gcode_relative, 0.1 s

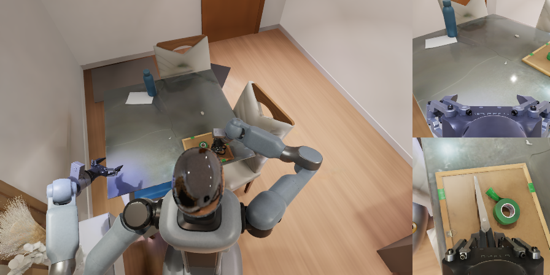R 472 -35 55, 11 36 -93, 98 13 17, 26. L 298 459 202, 75 -28 -60, -36 -93 -2, 103. Camera -192 -31 1198, 55 3 -83, 4 -100 0

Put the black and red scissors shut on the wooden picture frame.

T1 G91 G1 X0.0 Y1.1 Z-3.3 A0.0 B0.0 C0.0 S0.0
